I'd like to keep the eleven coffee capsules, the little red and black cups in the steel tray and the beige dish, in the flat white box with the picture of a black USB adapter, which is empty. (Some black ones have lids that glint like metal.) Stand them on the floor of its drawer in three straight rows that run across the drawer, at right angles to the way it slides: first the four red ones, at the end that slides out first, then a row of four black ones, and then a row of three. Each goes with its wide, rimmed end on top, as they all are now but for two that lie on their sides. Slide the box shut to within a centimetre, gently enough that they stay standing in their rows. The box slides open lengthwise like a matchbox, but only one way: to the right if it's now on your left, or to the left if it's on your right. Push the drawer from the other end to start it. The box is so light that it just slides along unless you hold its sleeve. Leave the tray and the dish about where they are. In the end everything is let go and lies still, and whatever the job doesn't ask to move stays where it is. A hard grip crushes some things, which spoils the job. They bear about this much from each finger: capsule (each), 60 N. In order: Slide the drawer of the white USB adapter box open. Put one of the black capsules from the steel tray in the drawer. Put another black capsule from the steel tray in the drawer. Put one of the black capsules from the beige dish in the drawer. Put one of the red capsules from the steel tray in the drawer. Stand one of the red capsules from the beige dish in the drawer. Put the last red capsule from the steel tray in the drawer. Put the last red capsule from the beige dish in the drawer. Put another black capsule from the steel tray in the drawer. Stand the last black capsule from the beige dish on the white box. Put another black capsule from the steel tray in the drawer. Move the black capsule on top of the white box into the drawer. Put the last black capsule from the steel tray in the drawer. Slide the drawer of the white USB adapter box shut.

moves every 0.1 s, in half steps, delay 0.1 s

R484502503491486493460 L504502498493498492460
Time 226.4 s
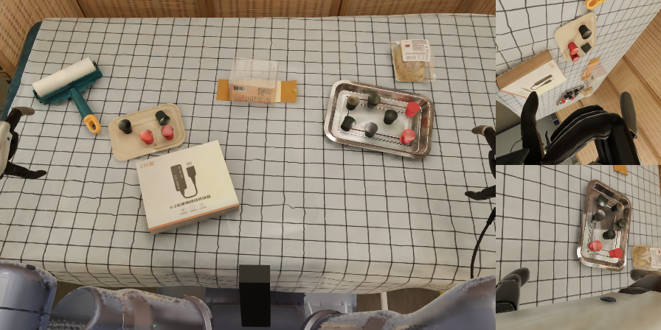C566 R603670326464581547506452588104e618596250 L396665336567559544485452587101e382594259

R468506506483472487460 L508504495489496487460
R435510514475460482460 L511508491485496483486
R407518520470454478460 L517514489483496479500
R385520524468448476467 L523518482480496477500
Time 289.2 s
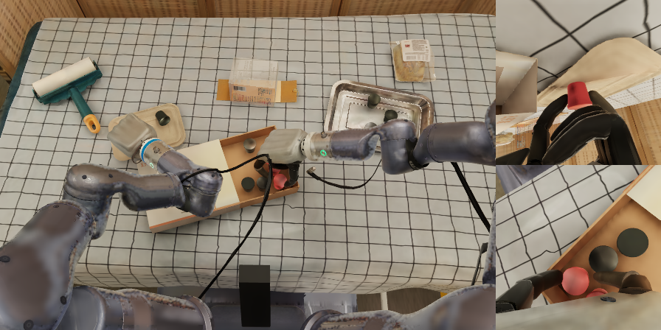C566 R514705333494589455413517545033e583601302 L436709363531570565420483557023e440634299

R536434528506514498510 L502500502500500500482
R571450545508526493510
R598478558513550489507 L502484500
R600496561519562487500 L502468500
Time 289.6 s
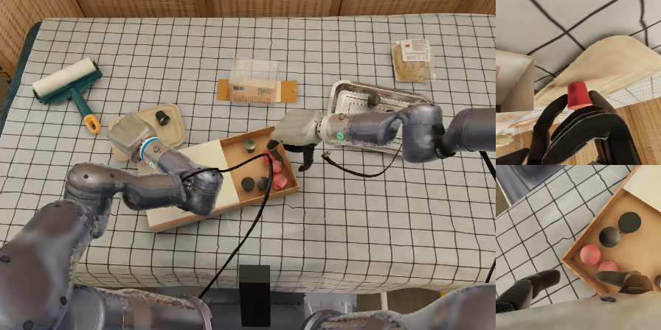C566 R523693339491591460420517557039e591596297 L437709363531570565420483557023e440633300

R598504554515574489500 L498428498e470456534
R590502556519574489500 L504398494e467442542
R563500540519564489500 L523420484502520502490
R542500523515554489500 L540460473502542500490
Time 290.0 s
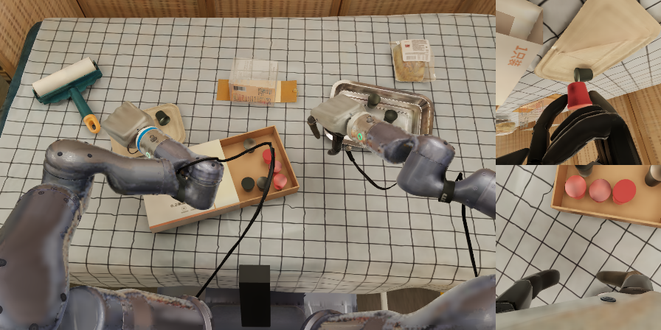C566 R542694351485597482463512592040e600624274 L441693362536569563424483562023e432625305

R517500509508528495500 L546488461500560502490
R506502502502508500500e477532480 L546492465502568502490
Re487518485 L550498463500578502490
L552496462500586502490
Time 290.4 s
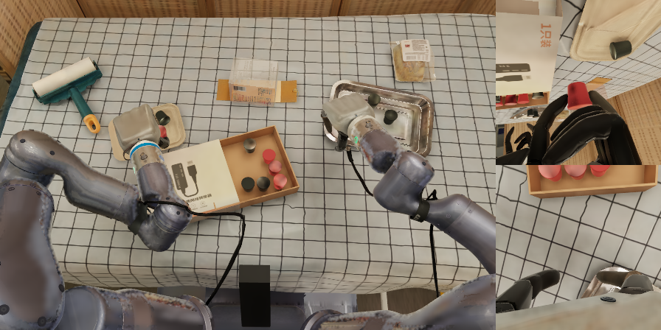C566 R544694352486598487474509596040e594635268 L450691354558569543456483588023e423619305

L548498465500588502490
L544498467500588502490
L534500472500584504490
L529500478500580504490
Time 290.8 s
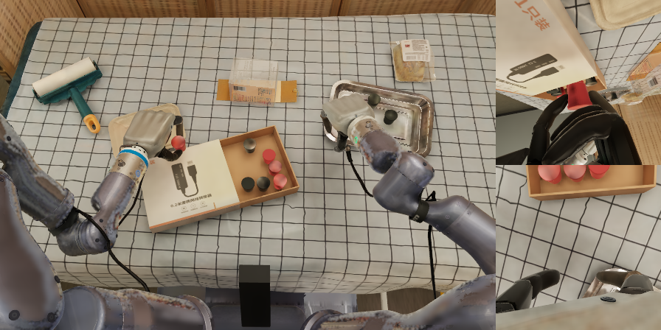C566 R544694352485598487475509596040e593636268 L461690347573568501515483597023e413605307

L517500485500568504490
Re491512493 L509502489502558506490e496474502
Re491512493 L504502494502532504490e496490498
L498502498502510504490
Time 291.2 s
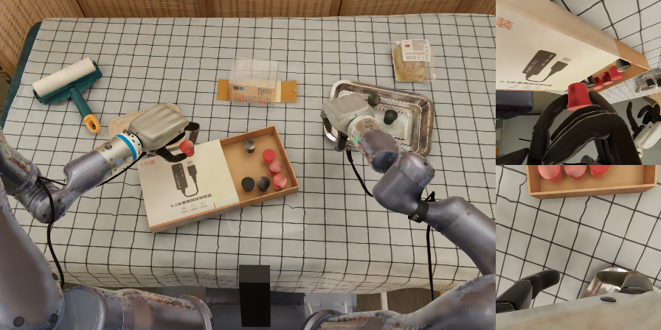C566 R544694353485598487474509596040e592637267 L465690345566569470555482581023e412596308

hold
hold
hold
hold
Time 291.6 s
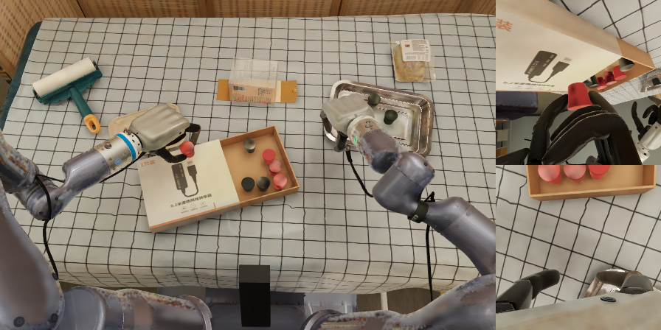C566 R544694352485598487475509596040e592637267 L465690344565569468557483580023e411596308

hold
hold
hold
R515500507504500498500 L516500505
R529500514506500496500 L535500510
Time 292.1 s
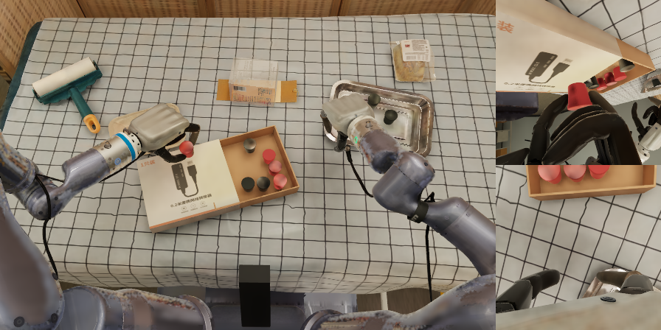C566 R545694353485598487475509596040e592637266 L464690345564570469558483580023e412596308

R560498534510500493500 L577500519
R586498550512500493500e515494483 L606500527498498498490
R600502555512502493500e515492485 L628498530
R594506554510502499500 L630500531
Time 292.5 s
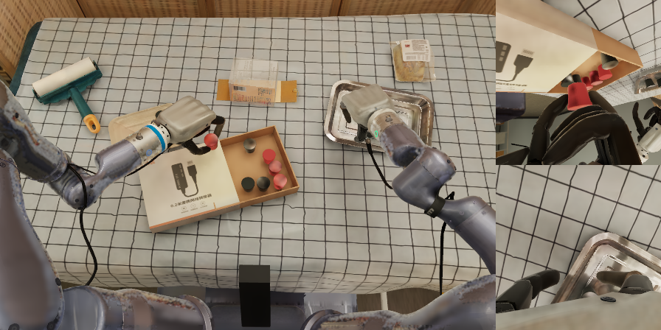C566 R561695361490599494476503597040e595636264 L484690351564570469557483580023e423598313

R567528540508500497500 L624506530498498498490
R538548524e480518499 L616510528
R505556508 L575538515
R496552504 L536560504
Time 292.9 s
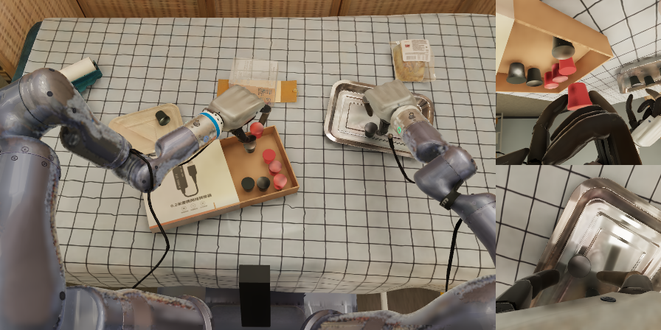C566 R571703367491600497476501597040e594636264 L505693358565570470556482581023e436603315

R496540502 L510570493
R496530502 L505564492e505562478
R496512504500498500460e478516495 L502548494e501550480
R496502502500498500460e484514495 L502534494
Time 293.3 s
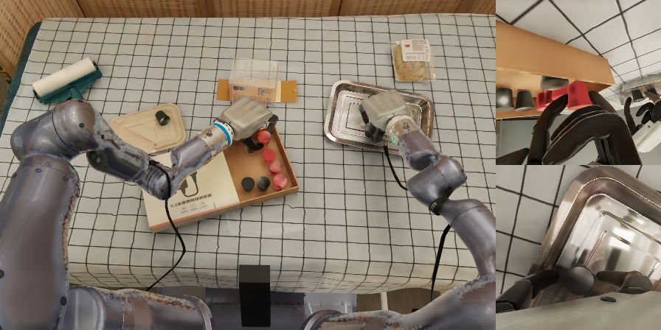C566 R571710367493600497475501597031e590639264 L506705357565570470556483581023e439613313

R490496501501504508483 L504516496500500498522
R498500500500500500483 L502508494500500500522
R498498502500500500483 L502502496500500500516
hold
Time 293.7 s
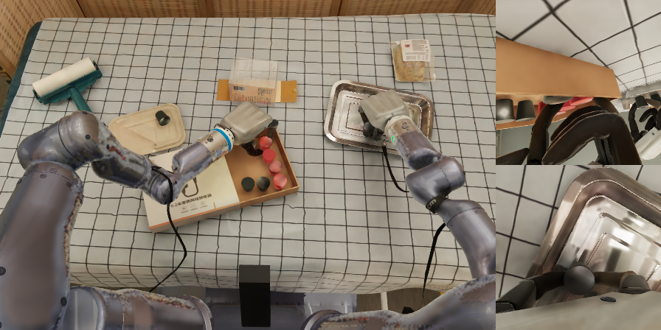C566 R570710367491600497475501597022e588641263 L506708357565570470556483581032e439616311

hold
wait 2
R500486500
R500472500
R500440498 L500484500
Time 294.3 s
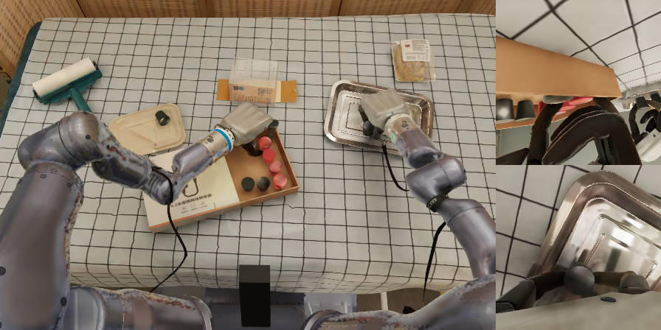C566 R570708367491600497475501597022e590640263 L507708357565570470556483581032e439616311

R500414496 L500470500
R464426472502482500490 L497436508
R432454444500466500490 L491414509
R411482428498448500490 L445428522507502510510
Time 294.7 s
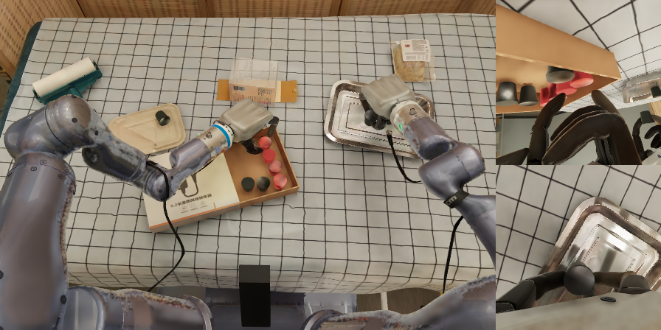C566 R565694363492600497467500594022e597634262 L506700355564570469557484581032e437609314

R409490428500434500490 L402458527514504523510
R415496429498428500490 L377484526518508537507
R422494437500426500490 L377496522521510543500
R451494459502436500490 L383500522521512547500
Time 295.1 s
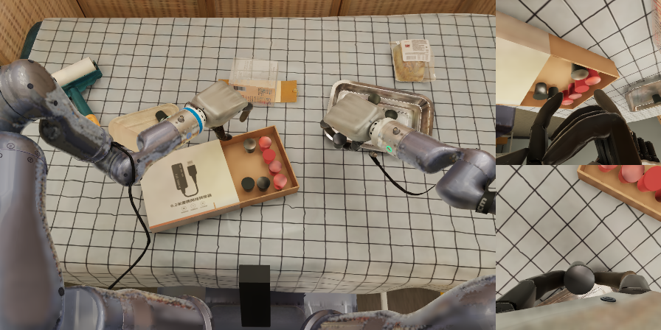C566 R545692348494600493427500568022e608613270 L487692360548584474563487576039e430595316

R472496474502446498490 L391500521521512547500
R489498489502468496490 L423498517519510539500
R496500496502488498490 L451498509516508533500
L480496505509504517500
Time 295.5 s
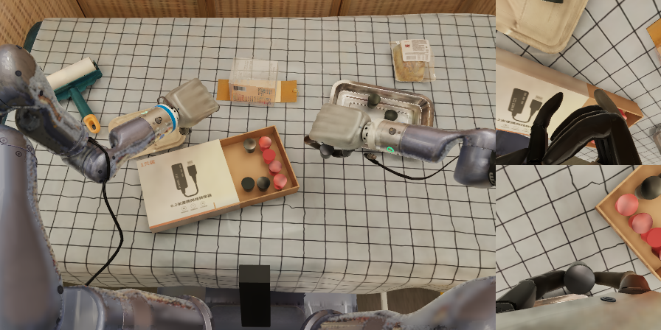C566 R540691344496600492410500544022e603595287 L467693363516598485572498569039e429589316

L496498502
hold
hold
hold
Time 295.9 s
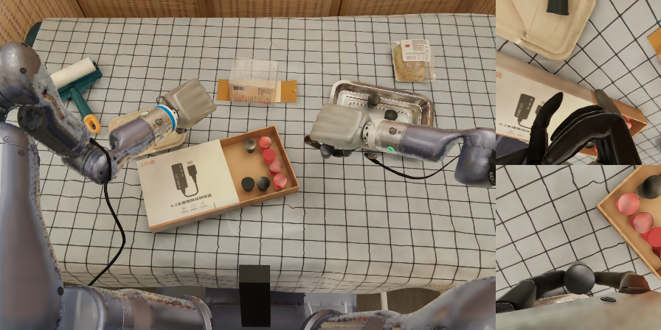C566 R540691344497600492410500543022e603595287 L465692364512598487572500569039e431588316

R486500497500502500490 L488500507504502504500
R470500496 L475500516509502509500
R431500495498504502490 L442502534513500511500
R407500492498506502490 L419504547515500513500
R385498488498506502490 L411516548513500513500
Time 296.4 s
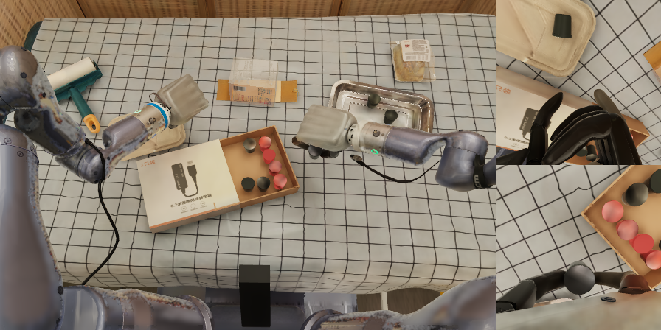C566 R531691343497600493410501544022e602601286 L458692369505600495573500568039e429590316

R381498488498506502490 L423524543509500509500
R391508489496506502490 L451548523502500506500
R407520492 L476564508
R448544495 L496566494
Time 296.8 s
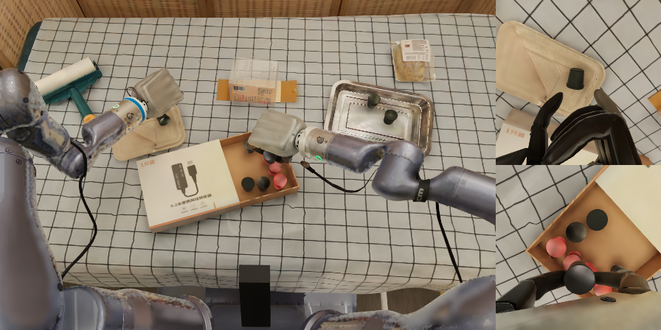C566 R508692341496600492412500547022e596623282 L445699377500600501573500568039e425598314

R480558499 L496558494
R500560500 L500546496
R498552498 L500536496
R498538498 L498518498500500500460
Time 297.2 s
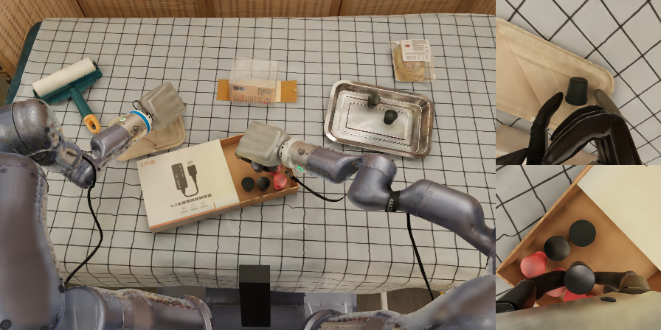C566 R503705341496600492412501548022e588631281 L445710377500600500573500568039e426609311

R498528498 L498506498500500500460
R496512500500500502523 L498502500500500500482
R498504500500500502523 L498500500500500500482
R496498500500500500515 L498500498500500500482
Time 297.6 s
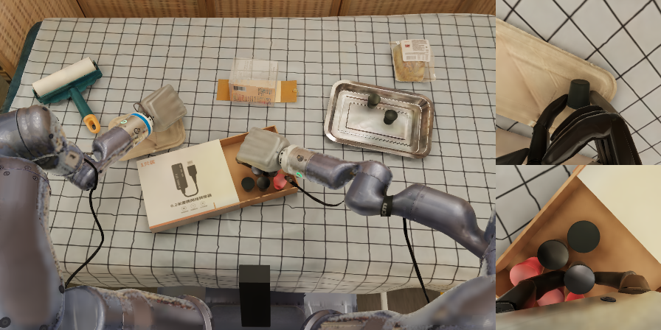C566 R503708341496600492412500548027e587633281 L444711377500600500573500568023e426611311

R498500500500500500505
hold
hold
hold
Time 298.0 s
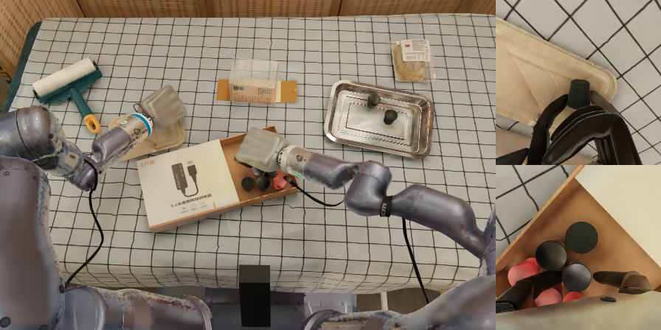C566 R503708341496600492412500548033e587633281 L444711376500600500573500568023e426610311

L500486500
L500470500
R502484500 L502432506
R502470500 L502406506
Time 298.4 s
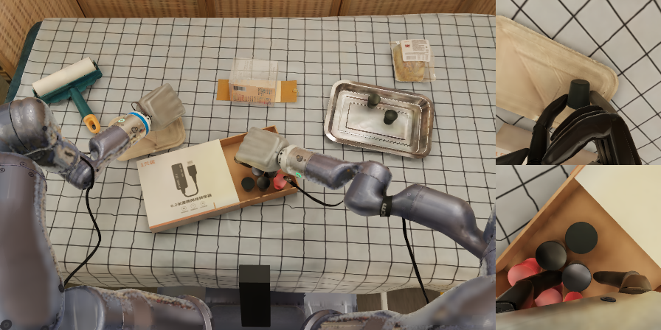C566 R503708341496600492412500548033e587632281 L444707375499600499573501568023e425606312

R504438504 L511410477495496488490
R511416507 L518430443489492479490
R549436537500514500510 L523462420478484463490
R588468558500528498510 L526478416473478450490e444478474
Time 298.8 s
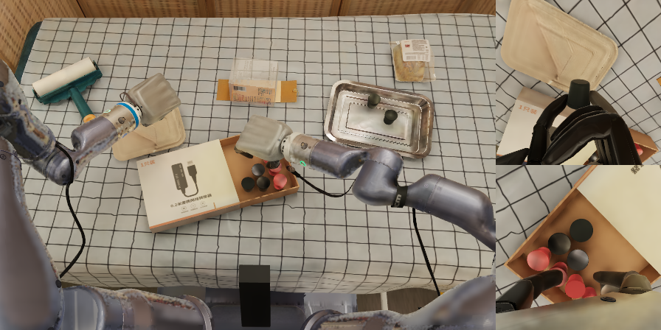C566 R505695342495600492413499549035e591629281 L447692367512599492570497571023e421590313

R611494569500540498507 L522490410466476444490e436494466
R607502573500548500500 L522490408464476438490
R605508571500554500500 L520490410464476438490
R605506571500556498500 L520492406462474438490
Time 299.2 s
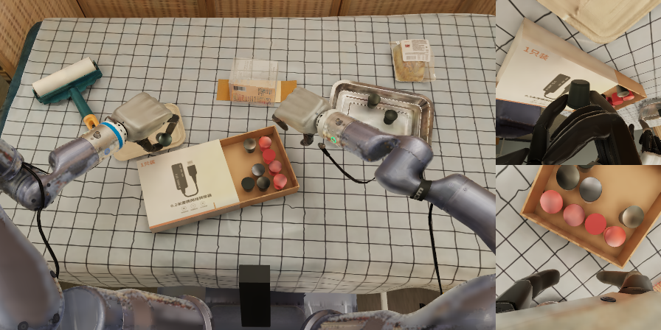C566 R526693357493600494431500573040e593632275 L452689348555579475552491585023e409588307

R601506567500554498500 L519494419464476440490
R596506564500552500500 L517496429466476444490
R569506544500544500500 L513498451471480454490
R542504527500538500500 L508500469475484460490
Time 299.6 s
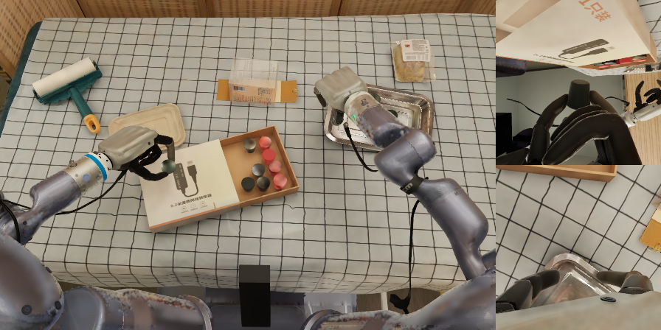C566 R545694370492600497463500593040e584641271 L456687332587540472532497595023e401595300

R515502511500520500500e476508506 L503500488489492479490
R506502502e503496508 L502502494
R504502500
hold
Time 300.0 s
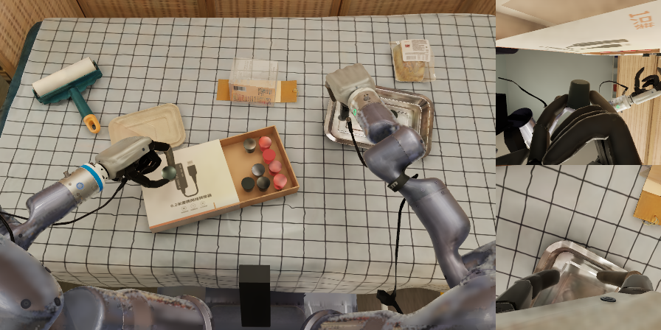C566 R549694373491600498475500597040e579643271 L456687329593526474527500596023e399599297

hold
hold
R515500507498502502500 L502512500
R527500514498506506500 L502524500
R563498536499508508500 L502536500
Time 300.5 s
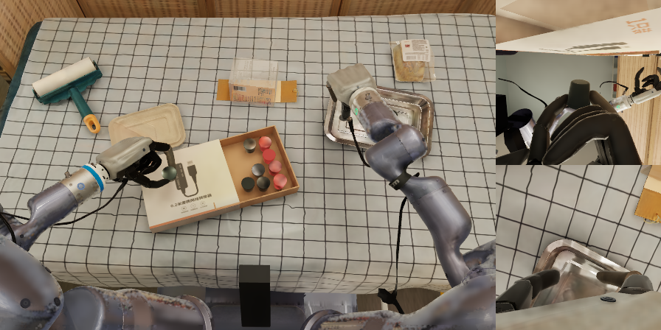C566 R551694373490599497476501597040e580642272 L456689329593526474527500596023e399600297

R586498550499508508500 L502540500
R602498557501510508500 L502534498
R596504558501508508500 L500526498
R567528540500506506500e521448545 L500514500500500500522
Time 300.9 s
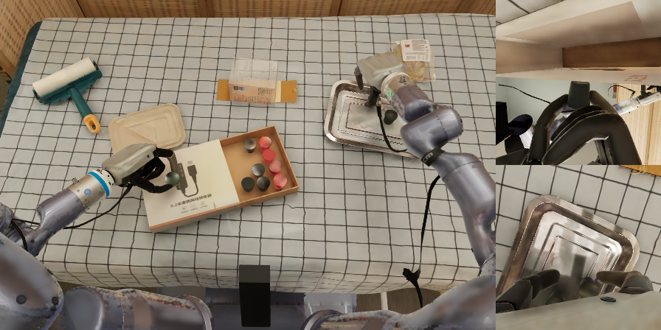C566 R570696384484599496483501598040e587633279 L456696329593526474527500596023e401607296

R538544524 L502506498500500500522
R513556507 L500502500500500500516
R504552506
R496542502
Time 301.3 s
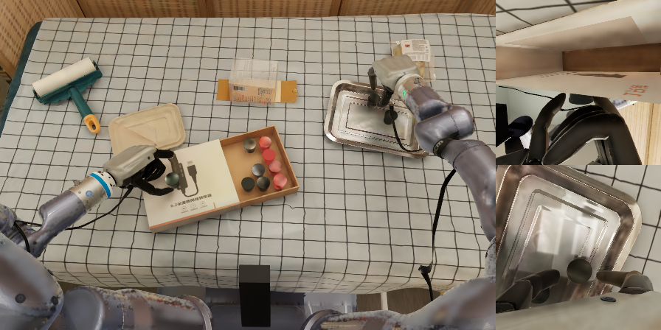C566 R576706387482598497485500599040e587628286 L456697329593526474527500596032e401608296

R496530500
R496514502500498500460 L502486500
R498506500500498498460 L502474500
R500498502502498498482 L495452510
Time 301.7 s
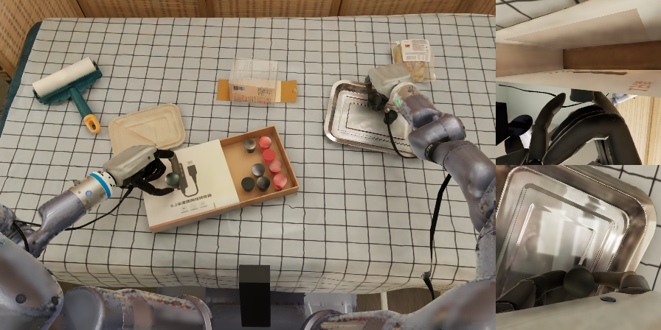C566 R575710387483599497483501599023e584627289 L457695329593525474527500596032e400605296

R500500500500500502482 L489434519502500502500
R498500500500500502482 L482452533516498525510
R502496502 L481480539525496546510
R500484500 L486490535530492554507
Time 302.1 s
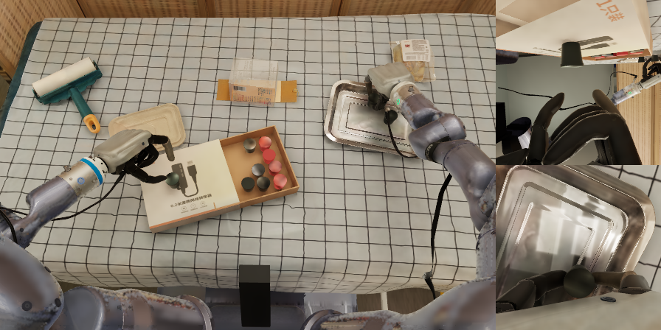C566 R575710387483598497483500599023e584627289 L454686333589539477527496596037e400596298

R500472498 L488496531534492560500
R494430498 L495496520530490552500
R490402495 L499498512525490544500
R450424475500492502490 L500500506514494523500
